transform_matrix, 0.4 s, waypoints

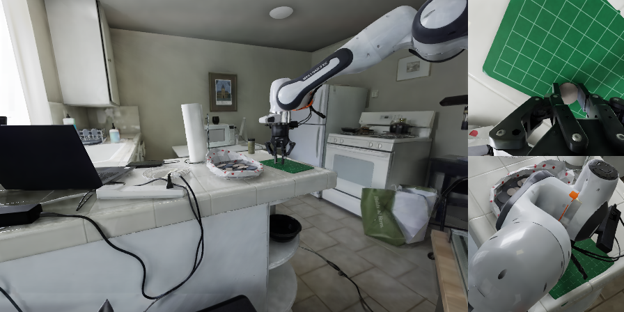R 653 -79 23, -2 0 -100, -98 -21 2, 29. Camera 230 694 237, 65 -73 -21, -75 -67 -2
matrix: 0.213 -0.977 -0.019 0.653 -0.977 -0.213 0.003 -0.079 -0.007 0.018 -1.000 0.023; gripper: 0.029

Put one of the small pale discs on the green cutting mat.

matrix: 0.218 -0.976 0.000 0.659 -0.976 -0.218 0.001 -0.078 -0.001 0.000 -1.000 0.019; gripper: 0.041
